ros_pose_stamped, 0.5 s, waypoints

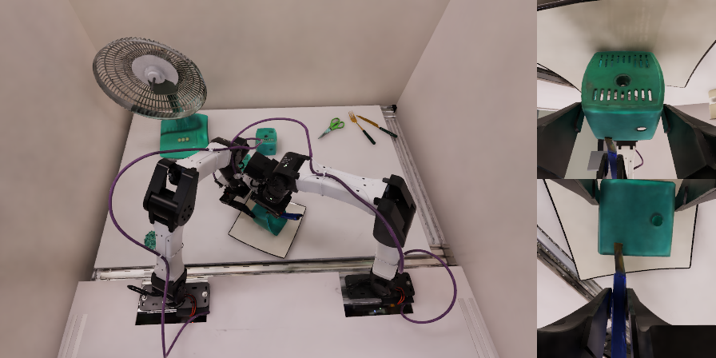R 203 -3 147, 16 20 -97, 84 -54 3, 13. L 264 51 82, -25 -36 -90, 80 -60 1, 78. Camera -210 42 964, 55 -3 -84, -5 -100 0
right_pose: {position: {x: 0.2025, y: -0.0031, z: 0.1472}, orientation: {x: -0.869, y: -0.478, z: -0.120, w: 0.051}}
right_gripper: {position: 0.0129}
left_pose: {position: {x: 0.2644, y: 0.0507, z: 0.0819}, orientation: {x: 0.871, y: 0.437, z: -0.199, w: 0.106}}
left_gripper: {position: 0.0777}

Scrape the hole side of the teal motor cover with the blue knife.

right_pose: {position: {x: 0.1927, y: 0.0014, z: 0.1472}, orientation: {x: -0.864, y: -0.487, z: -0.113, w: 0.058}}
right_gripper: {position: 0.0000}
left_pose: {position: {x: 0.2638, y: 0.0516, z: 0.0820}, orientation: {x: 0.873, y: 0.435, z: -0.197, w: 0.101}}
left_gripper: {position: 0.0546}
